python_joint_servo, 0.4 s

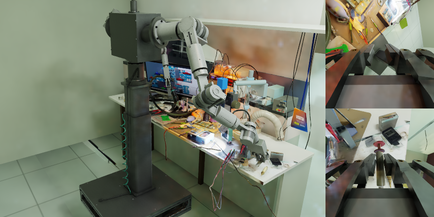R joints 71 -68 -63 -55 90 37 -80, 455 -686 68, 59 13 -79, 26 -97 3, 18. L joints 31 59 -4 -106 -72 50 -49, 401 113 269, -17 -46 -87, -57 -67 46, 26. Torso joints 176. Base. Camera -861 -1522 907, 56 76 -34, 81 -59 0
right.servo_j([1.247, -1.185, -1.104, -0.952, 1.568, 0.647, -1.388])
right.gripper.move(0.018)
left.servo_j([0.547, 1.028, -0.074, -1.842, -1.255, 0.866, -0.861])
left.gripper.move(0.026)
torso.move(0.176)
base.move(0.000, 0.000, 0.000)

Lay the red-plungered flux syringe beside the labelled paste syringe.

right.servo_j([1.337, -1.238, -0.972, -0.778, 1.608, 0.783, -1.574])
right.gripper.move(0.012)
left.gripper.move(0.025)
base.move(0.000, 0.000, 0.001)
